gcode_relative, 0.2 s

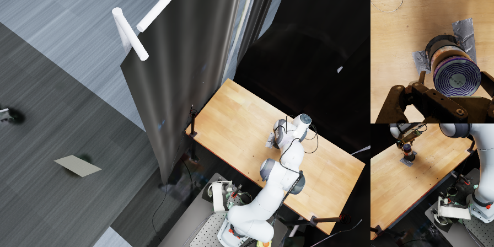R 672 111 111, 0 1 -100, 1 100 1, 85. Camera -253 241 1870, 28 25 -93, 66 -75 0

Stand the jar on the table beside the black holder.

G91 G1 X0.1 Y-0.4 Z-5.8
